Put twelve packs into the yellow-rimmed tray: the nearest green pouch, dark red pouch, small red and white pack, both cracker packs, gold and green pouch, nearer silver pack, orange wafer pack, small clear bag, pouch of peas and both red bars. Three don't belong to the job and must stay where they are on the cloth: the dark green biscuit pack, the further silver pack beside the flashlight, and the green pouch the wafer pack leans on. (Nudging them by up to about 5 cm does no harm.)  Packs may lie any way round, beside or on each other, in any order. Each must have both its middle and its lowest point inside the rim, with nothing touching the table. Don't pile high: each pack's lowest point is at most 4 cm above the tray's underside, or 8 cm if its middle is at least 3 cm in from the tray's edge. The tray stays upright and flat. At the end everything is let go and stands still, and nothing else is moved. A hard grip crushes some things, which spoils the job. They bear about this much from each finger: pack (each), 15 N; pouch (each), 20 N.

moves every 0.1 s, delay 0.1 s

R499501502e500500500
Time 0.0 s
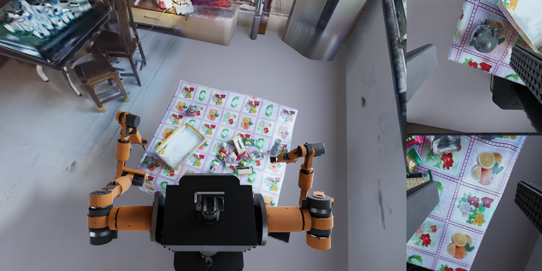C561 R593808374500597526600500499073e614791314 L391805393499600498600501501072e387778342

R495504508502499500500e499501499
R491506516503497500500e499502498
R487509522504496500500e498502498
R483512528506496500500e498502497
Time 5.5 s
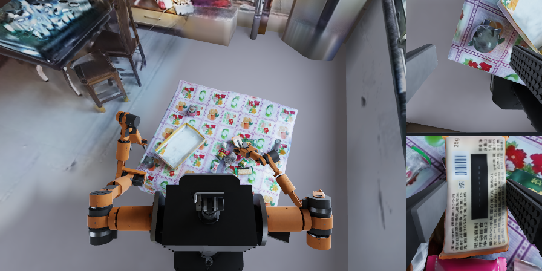C561 R544850423474570566593500536053e613795307 L391805393499600498600501501072e387778342

hold
hold
hold
R500494500
R500488500
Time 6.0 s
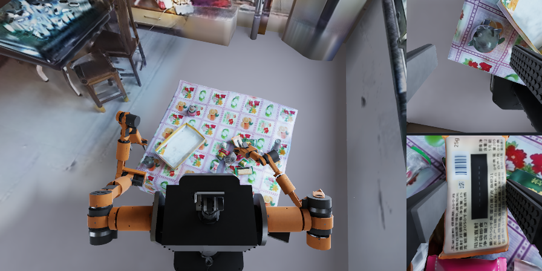C561 R544849423474571566593500536053e613795307 L391805393499600498600501501072e387778342

R500489500
R500490500
R500487501
R500485501
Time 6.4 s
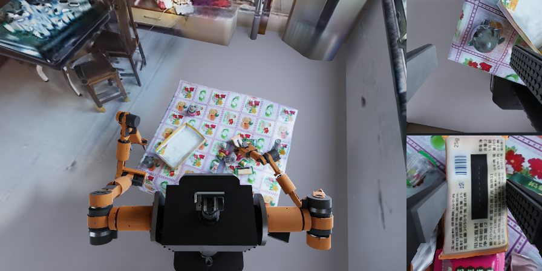C561 R544844422474571566593500537053e613794308 L391805393499600498600501501072e387778342

R500485500
R500490500
R500491501
R500488500
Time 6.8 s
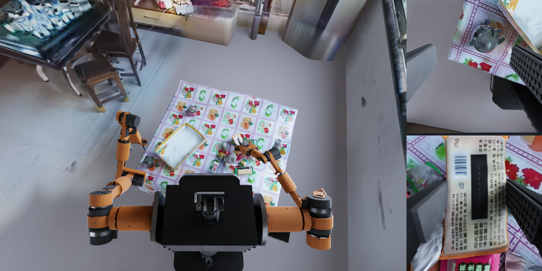C561 R544841422474571565593500537053e614794309 L391805393499600498600501501072e387778342

R500489500
R501496500
R500499501
hold
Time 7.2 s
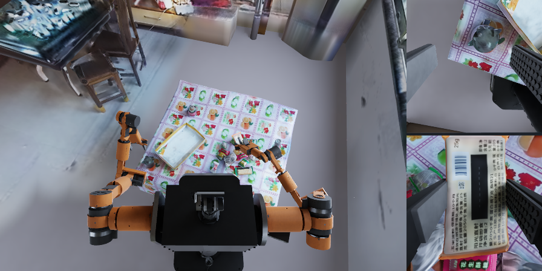C561 R544838423474571566593500537053e614793309 L391805393499600498600501501072e387778342

hold
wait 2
R493501502e496500504
R474503508499498501500e483500515
R448504516498495502500e466498529
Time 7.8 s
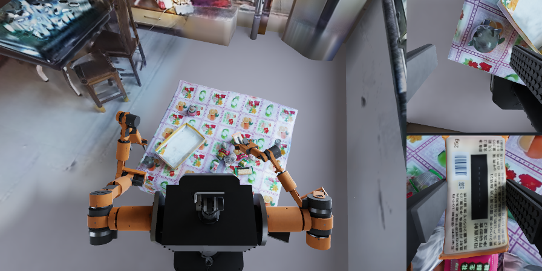C561 R540839424474571565593501537053e609793314 L391805393499600498600501501072e387778342

R424503521497492502500e451494540
R406499521497490501500e439487547
R397493518499489499500e432479548
R396487513500487496500e430472545
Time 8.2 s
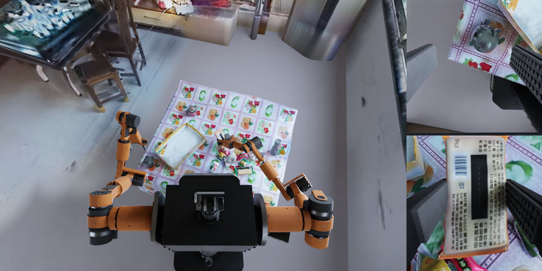C561 R499839433464574557586502551053e584786331 L391805393499600498600501501072e387778342

R402484508501487494500e431466539
R414481505503488493500e436464531
R431482502504490493500e446467522
R450485500503493494500e459473514
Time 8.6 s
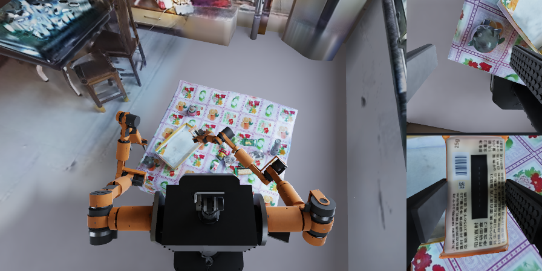C561 R466833435463576554577493563053e562775343 L391805393499600498600501501072e387778342

R472490499502495496500e476483507
R489496500e491494502
hold
hold
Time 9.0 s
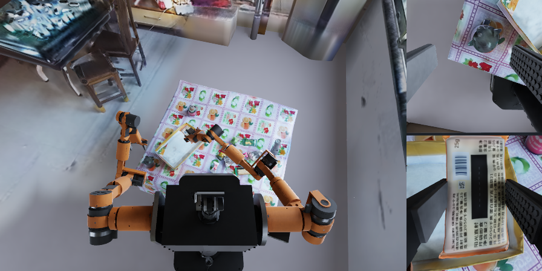C561 R462831435463576553575490566053e555770345 L391805393499600498600501501072e387778342

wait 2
R500506500
R500512500
R500514500
R499512500
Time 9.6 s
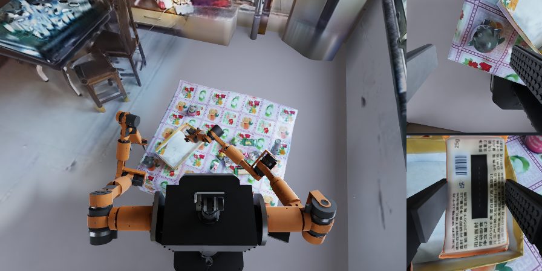C561 R462835436464576554575489565053e554771345 L391805393499600498600501501072e387778342

R499513500
R500514500
R500514499
R500513499
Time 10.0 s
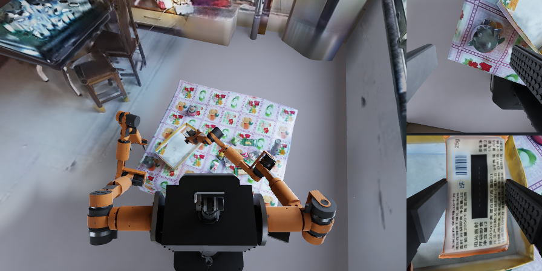C561 R462840436464576554575489565053e553771344 L391805393499600498600501501072e387778342

R499513500
R499514500
R500514499
R500513499
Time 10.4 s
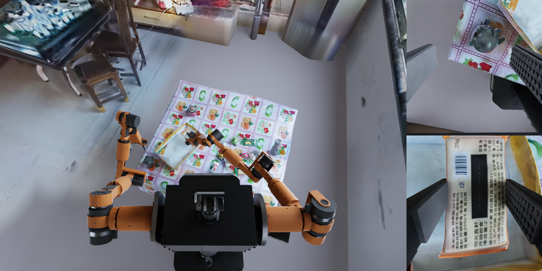C561 R462846436464576554575489566053e552772342 L391805393499600498600501501072e387778342

R500510499
R499507499
R500504500500501500514
R500501500500501500509
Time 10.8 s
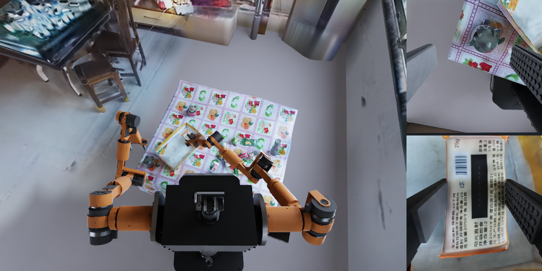C561 R462849436464576554575489565056e551772342 L391805393499600498600501501072e387778342

R500500500500500500506
hold
hold
hold
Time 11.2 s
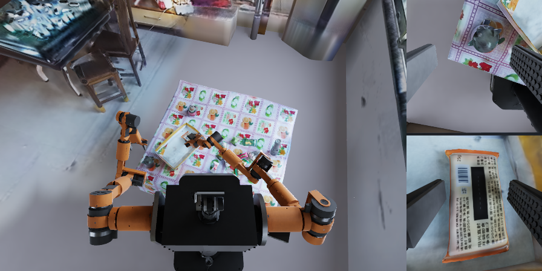C561 R462849436464576554575489565062e551772342 L391805393499600498600501501072e387778342

R500495500
R500490500
R499487500
R500486500
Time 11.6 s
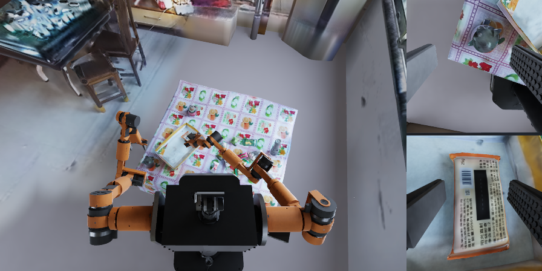C561 R461845435464576554575490566062e551772342 L391805393499600498600501501072e387778342

R500486500
R501488501
R500487501
R500486500
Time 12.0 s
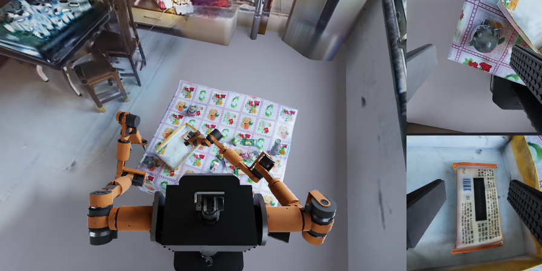C561 R461840435464576553575490566062e553772343 L391805393499600498600501501072e387778342

R500485500e501501499
R501486501e500501499
R500488501
R500489500
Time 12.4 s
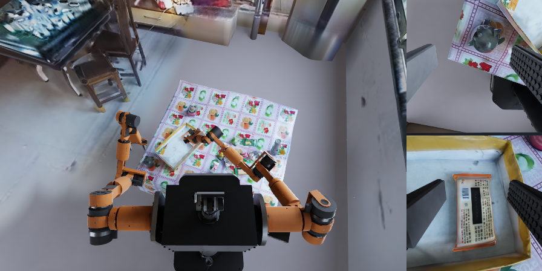C561 R461834435464576554575490566062e553771344 L391805393499600498600501501072e387778342

R500487500
R501486500
R501487501
R500488501
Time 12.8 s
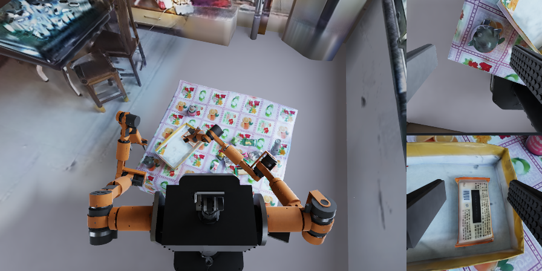C561 R461829435464576553575489566062e554771344 L391805393499600498600501501072e387778342

R500488500
R500493500
R500498501
hold
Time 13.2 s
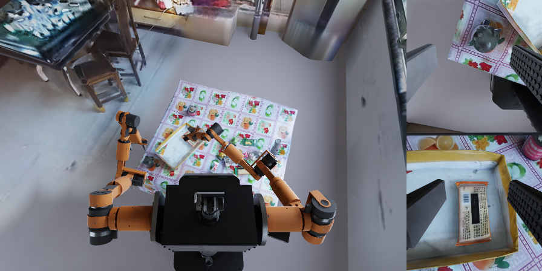C561 R461826435463576554575489566062e554770345 L391805393499600498600501501072e387778342

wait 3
R501500499e501501500
R504503495499498498500e503502499
R508508491498495496500e506504499
R511511486498492495500e510506498
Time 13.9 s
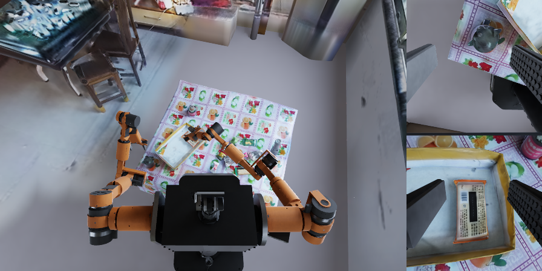C561 R463828433464578551571487570062e556771345 L391805393499600498600501501072e387778342

R515514481497490494500e513508497
R519516476496489493500e514509497
R521517472495486492500e516510496
R523519468495483491500e517511495
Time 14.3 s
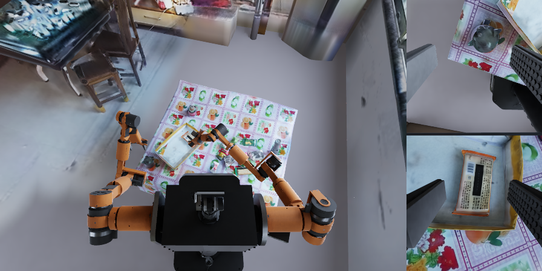C561 R470834424464584541556484581062e561774344 L391805393499600498600501501072e387778342

R525518464495482492500e520512494
R527517459494480492500e522513493
R529516456494478493500e522512492
R529514453494476494500e524513491
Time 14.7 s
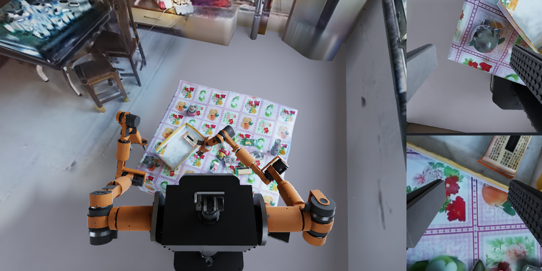C561 R481840407465591523526486595062e570779341 L391805393499600498600501501072e387778342

R531512451494474494500e524512490
R531509451495474496500e524511489
R532507450495474497500e525512488
R533505449495474498500e524510488
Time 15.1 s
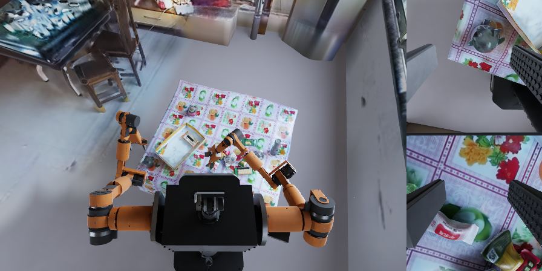C561 R495845383467594499480494598062e581784336 L391805393499600498600501501072e387778342

R532502451495474499500e523509488
R531501453495475500500e521508488
R529499456496476501500e520508488
R528498460496478502500e519507488
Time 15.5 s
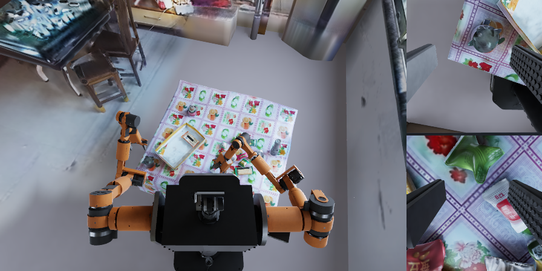C561 R506845366470594483449499586062e588787332 L391805393499600498600501501072e387778342

R526498464497481502500e517505490
R523497470497484502500e515504491
R518497476498487501500e510503493
R513498482498490501500e507502495
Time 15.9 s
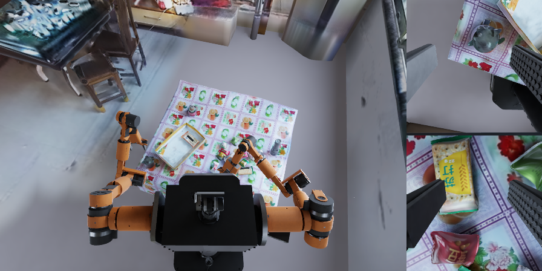C561 R516843352473592471428500569062e594789329 L391805393499600498600501501072e387778342

R508499490499494501500e505501497
R504500496e503501498
R501500499
hold
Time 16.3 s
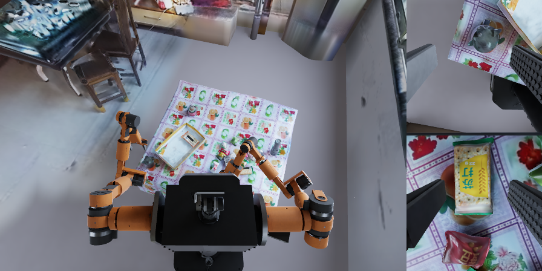C561 R517843350473592470426500567062e595790327 L391805393499600498600501501072e387778342

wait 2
R500507498e501502497
R500521496e501504492
R501524495e502505491
R501513497e501502496
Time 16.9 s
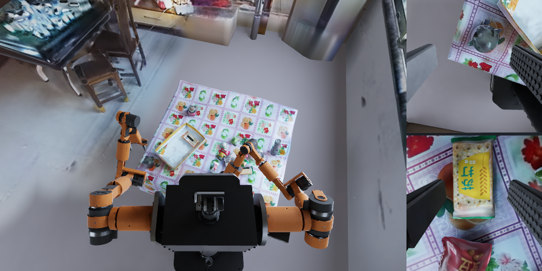C561 R517849349473591470425500567062e596790326 L391805393499600498600501501072e387778342

R500503499
hold
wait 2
R501503501500499500495
R502505501500498500495
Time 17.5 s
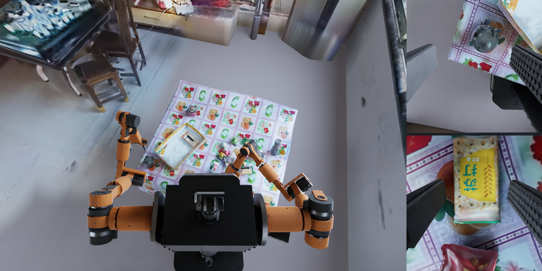C561 R518851349473591469425500566060e596791325 L391805393499600498600501501072e387778342

R501506501500499500495
R500507500500500500495
R500504500500500500495
R500501500500500500495
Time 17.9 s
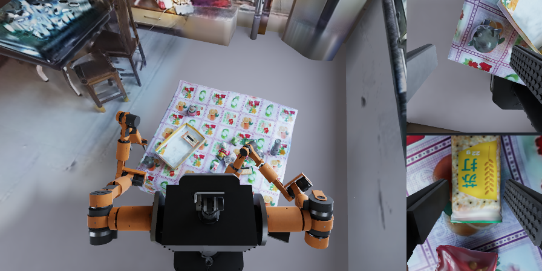C561 R518853349473591469424500565052e596791325 L391805393499600498600501501072e387778342

R500500500500500500495
R500500500500500500495
R500500500500500500495
R500500500500500500495
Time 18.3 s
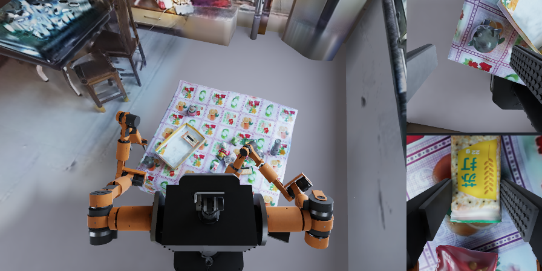C561 R518853349473591469424500565046e596791325 L391805393499600498600501501072e387778342

R500500500500500500495
hold
hold
hold
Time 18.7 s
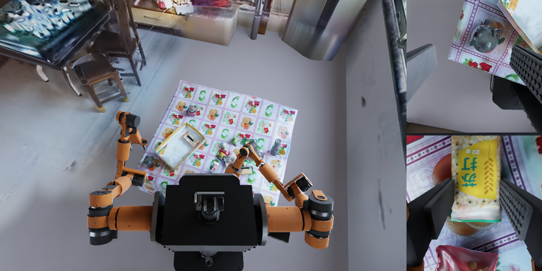C561 R518853349473591469424500565043e596791325 L391805393499600498600501501072e387778342

hold
R500500500500500500495
R500500500500500500495
R500500500500500500495
R500500500500500500508
hold
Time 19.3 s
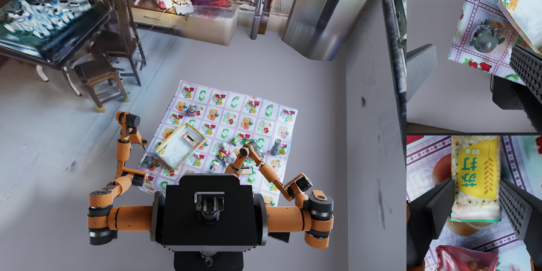C561 R518853349473591469424500566043e596791325 L391805393499600498600501501072e387778342

R500495500
R500490500
R500487500
R500486500
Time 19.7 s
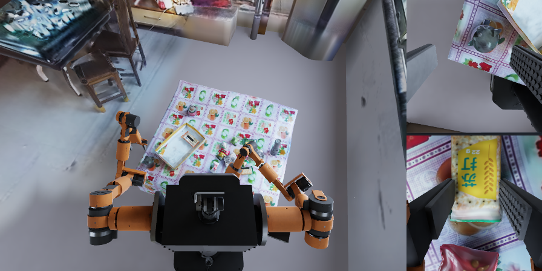C561 R518850349474591469424500565043e596791325 L391805393499600498600501501072e387778342

R500485500
R500487501
R500487501
R500486500
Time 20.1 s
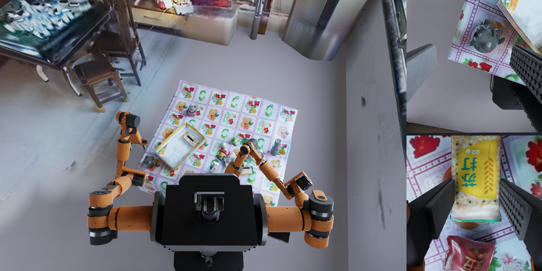C561 R518844349474591469424500565043e596790327 L391805393499600498600501501072e387778342

R500486500
R500486500
R499488500
R500488500
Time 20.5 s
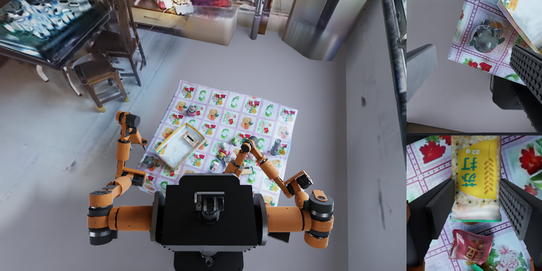C561 R518839349474591469424500565043e596789329 L391805393499600498600501501072e387778342

R500486500
R500486501
R499487501
R499488500
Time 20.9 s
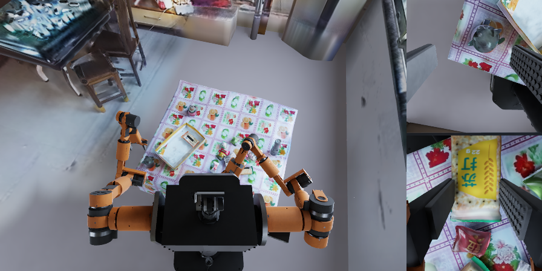C561 R518833349474591469424500565043e595787331 L391805393499600498600501501072e387778342

R500488500
R500493500
R500497500
hold
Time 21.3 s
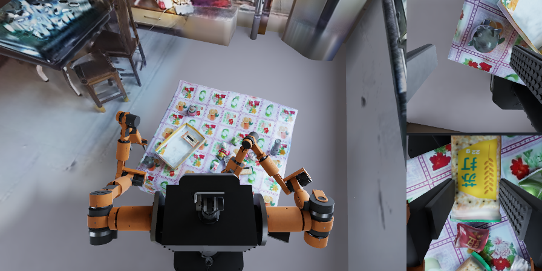C561 R518830349474591469424500565043e594787332 L391805393499600498600501501072e387778342

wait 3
R498501502500501500500e498499501
R492502506500504499500e495499502
R485503512500509499500e492498504
R479504518500513499500e489498505
R473505523500516499500e486497506
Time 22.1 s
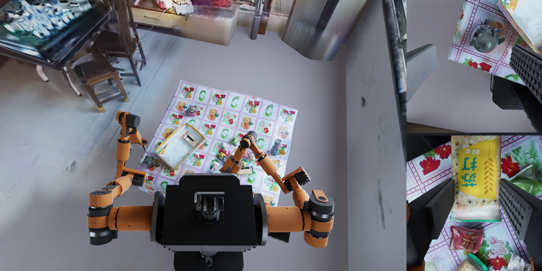C561 R511831355470592473436502577043e590786334 L391805393499600498600501501072e387778342

R468506528501519499500e483496507
R464507532501521499500e480496507
R462507535501523500500e478495507
R460506537501525500500e477494507
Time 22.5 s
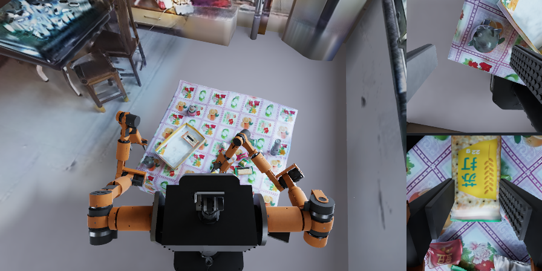C561 R496834369464592485466502594043e582784337 L391805393499600498600501501072e387778342

R459506539501526500500e475492508
R458506541502526501500e474491508
R460505541502526502500e474491507
R461503540502526502500e473490506
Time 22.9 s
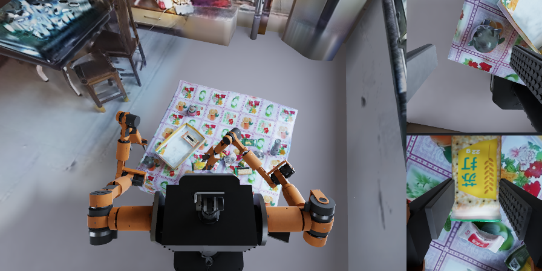C561 R481837384461592500501500600043e573781339 L391805393499600498600501501072e387778342

R462501539502526503500e473490505
R463500538503524504500e474490504
R467499536503522505500e476490503
R469497533503521505500e477490503
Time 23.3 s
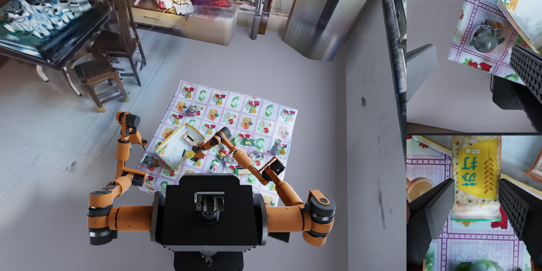C561 R464837403459589520542499591043e561776341 L391805393499600498600501501072e387778342

R471496529503519505500e478490502
R474494525504516505500e480491501
R478494522503514505500e483492500
R481495519503511505500e486493500
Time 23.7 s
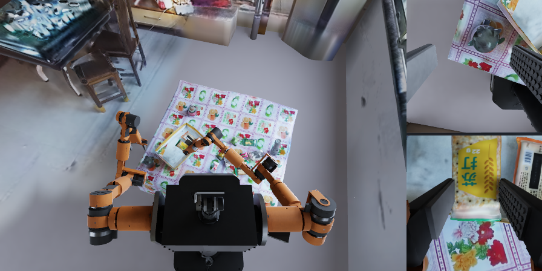C561 R455836412459585533561499579043e554773342 L391805393499600498600501501072e387778342

R485495514502508504500e489495500
R489496510502506503500e492496500
R493497506501504502500e496498500
R498499502e499499500
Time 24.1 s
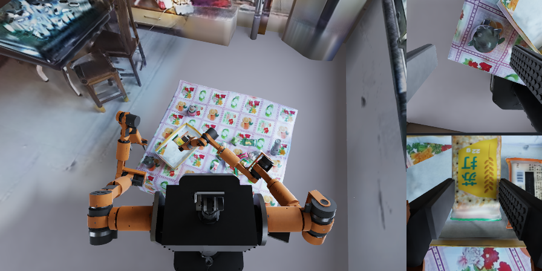C561 R451834417459582539569500572043e550771342 L391805393499600498600501501072e387778342

hold
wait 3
R500506500
R500512500
R500515499
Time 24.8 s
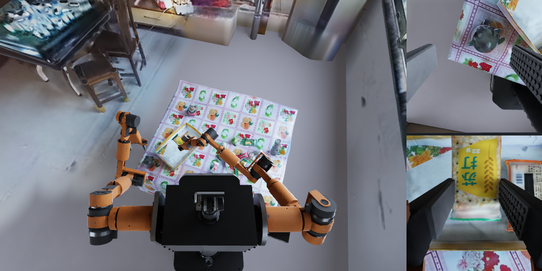C561 R451836418459582540570500572043e549771342 L391805393499600498600501501072e387778342

R500515499
R500514499500499500500
R500513500
R500514500
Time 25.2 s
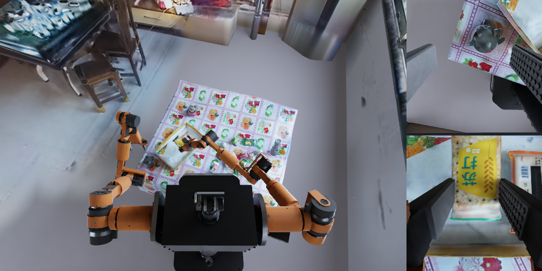C561 R451843418459582539569500572043e548772340 L391805393499600498600501501072e387778342

R500514499
R499514499
R499514500
R500511500
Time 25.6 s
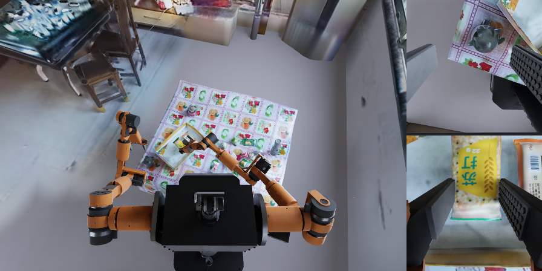C561 R451848418459582539569500572043e547772339 L391805393499600498600501501072e387778342

R500507499
R500504499500500500514
R500501500500500500509
R500500500500500500506
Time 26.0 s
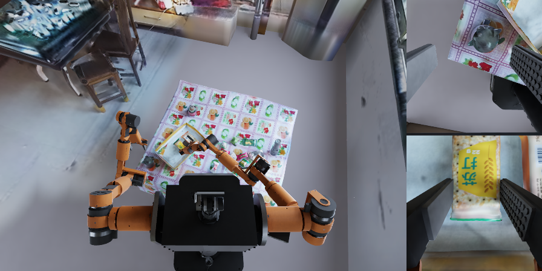C561 R451850418459582539569500572052e547773338 L391805393499600498600501501072e387778342

hold
hold
hold
R500495500
R500491500
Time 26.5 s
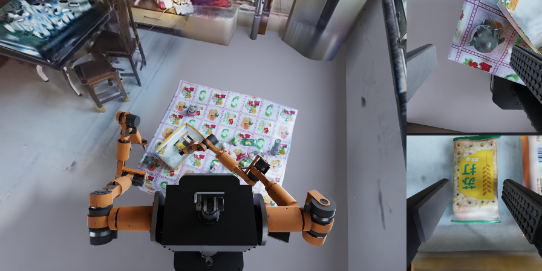C561 R450849417458582539569500573052e547773339 L391805393499600498600501501072e387778342

R500488500
R500487501
R500486501
R500489500
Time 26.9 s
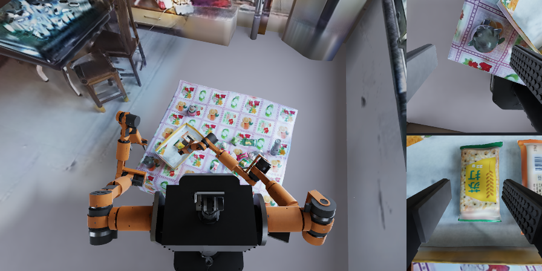C561 R450844416458582539568500573052e548772339 L391805393499600498600501501072e387778342

R500489500501500500511
R500487500500500500511
R501486500500500500509
R500486501
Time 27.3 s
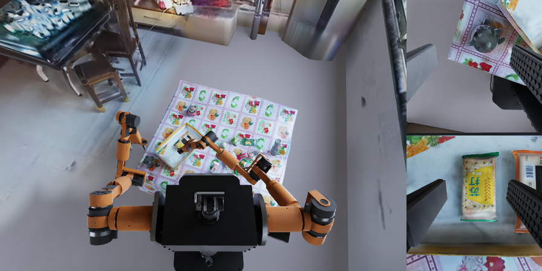C561 R450838416458582539568500573062e549772341 L391805393499600498600501501072e387778342

R500492500
R500491500
R501488500
R500486501
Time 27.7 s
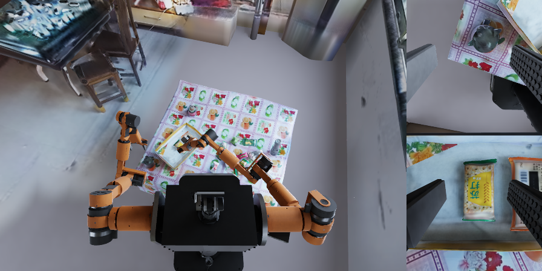C561 R450834416458582539568500573062e549771341 L391805393499600498600501501072e387778342

R500490501
R500491500
R500489500
R500493500
